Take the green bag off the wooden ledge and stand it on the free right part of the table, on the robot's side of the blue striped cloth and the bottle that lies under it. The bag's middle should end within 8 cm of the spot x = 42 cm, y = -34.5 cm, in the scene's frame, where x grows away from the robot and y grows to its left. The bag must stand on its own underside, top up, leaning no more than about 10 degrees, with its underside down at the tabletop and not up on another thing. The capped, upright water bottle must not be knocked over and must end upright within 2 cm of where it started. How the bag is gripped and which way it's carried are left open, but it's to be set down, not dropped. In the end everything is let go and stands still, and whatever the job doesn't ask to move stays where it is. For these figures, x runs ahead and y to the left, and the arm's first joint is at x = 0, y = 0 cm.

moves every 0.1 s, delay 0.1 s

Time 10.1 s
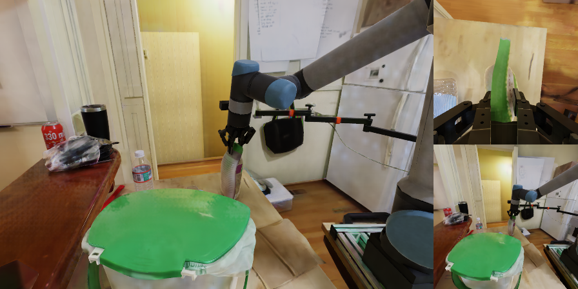C520 R514573434492597523596501529023

R500500500
hold
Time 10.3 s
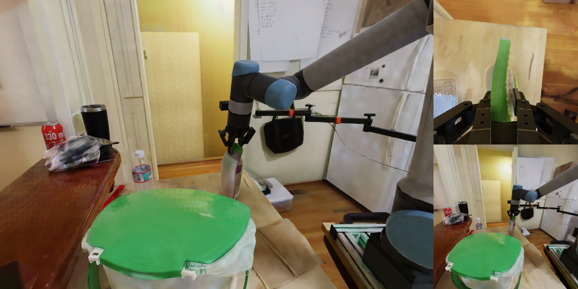C520 R514573435492597523596501529023

hold
hold
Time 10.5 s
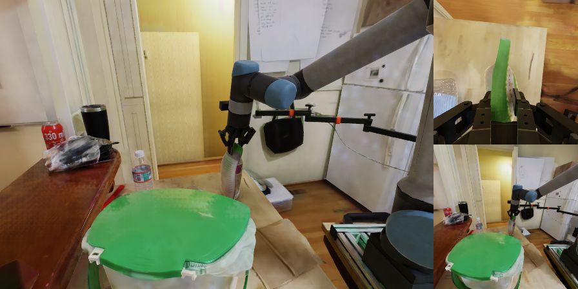C520 R514573434492597523596501529023

R500501500500500500540
R500501500500500500540
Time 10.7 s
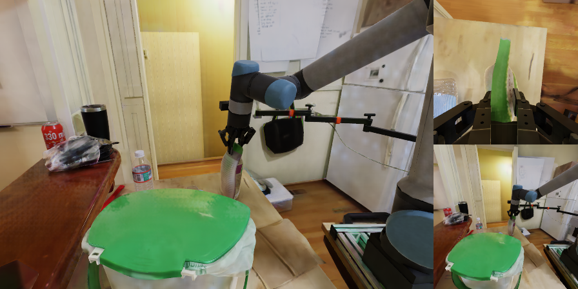C520 R514573434492597523596501529023

R500499500500500500540
R500497500500500500540
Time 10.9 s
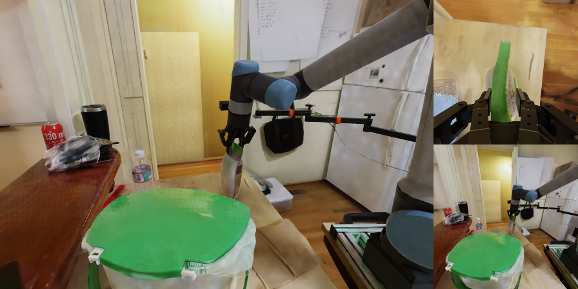C520 R514573435492597523596501529039

R500490499500500500540
R500484498500500500527
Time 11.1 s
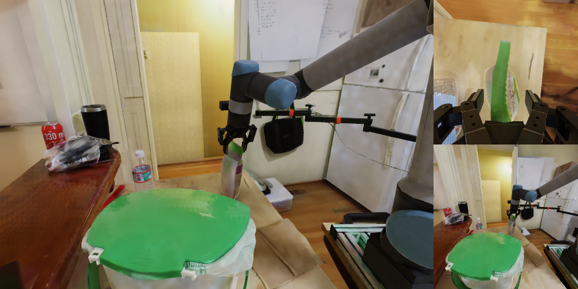C520 R514573434492597522596501529064

R501473497500500500514
R501466496
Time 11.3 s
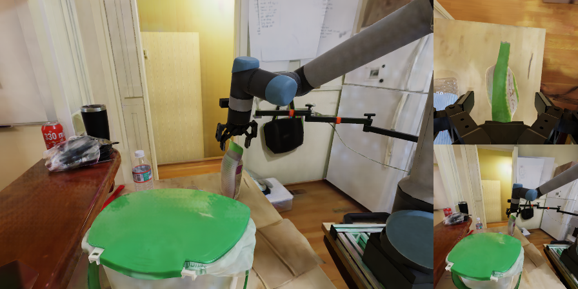C520 R514571434492597522596501529083

R501461496
R501462496
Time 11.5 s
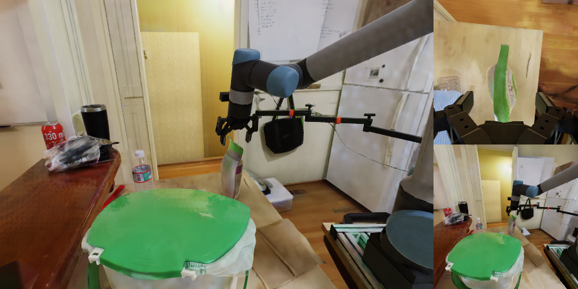C520 R515564433492597522596501529085

R501468497
R500475497
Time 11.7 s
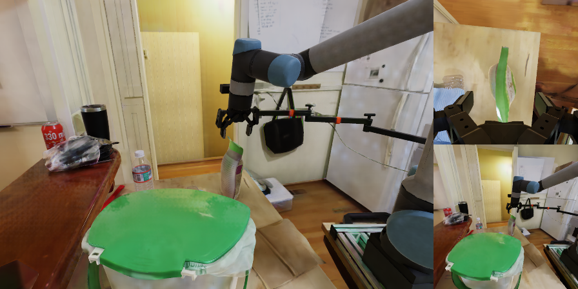C520 R515558433492597522596501529085

R500486498
R500492499
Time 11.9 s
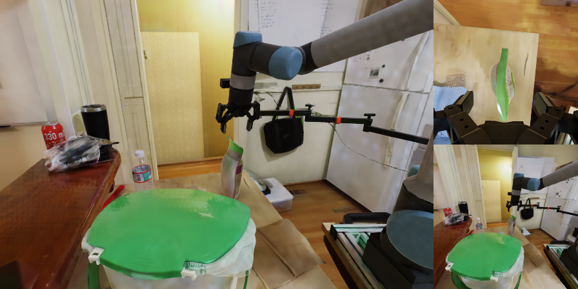C520 R515554432492597522596501529085

R500497500
R500498500
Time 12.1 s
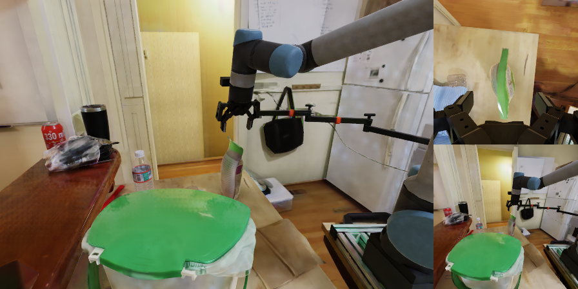C520 R515553432492597522596501529085

R500498500
R500498500
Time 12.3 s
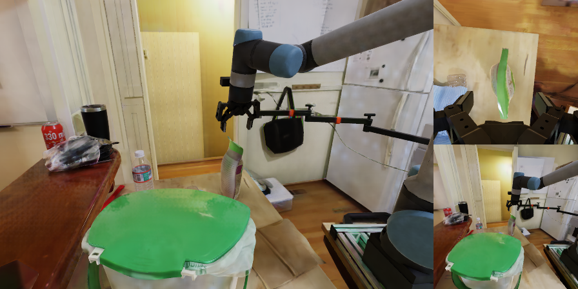C520 R515553432492597522596501529085

hold
hold
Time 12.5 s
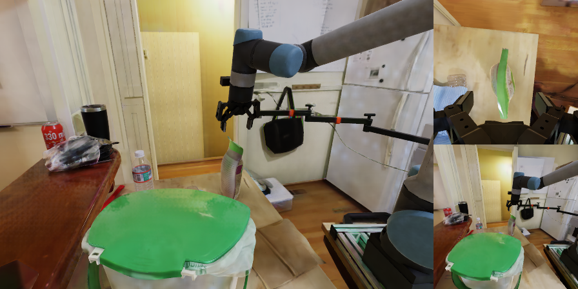C520 R515553432492597522596501529085

hold
hold
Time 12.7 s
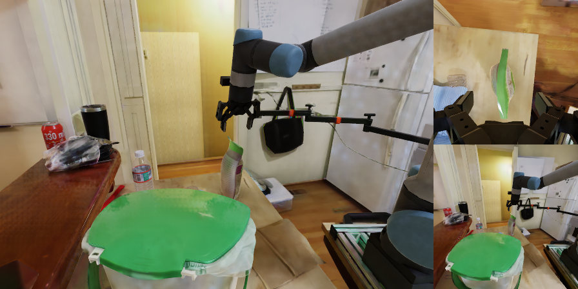C520 R515553432492597522596501529085

hold
hold
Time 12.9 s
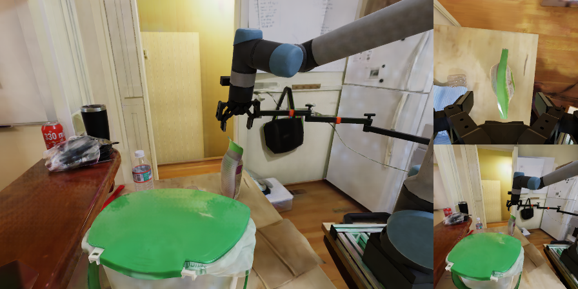C520 R515553432492597522596501529085

hold
hold
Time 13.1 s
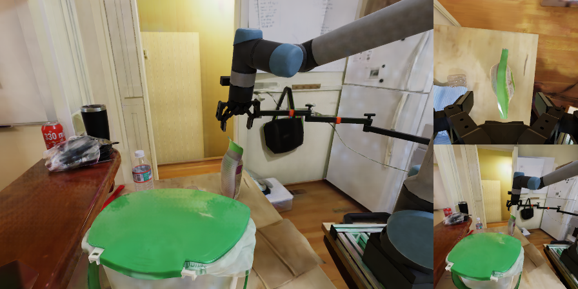C520 R515553432492597522596501529085

done
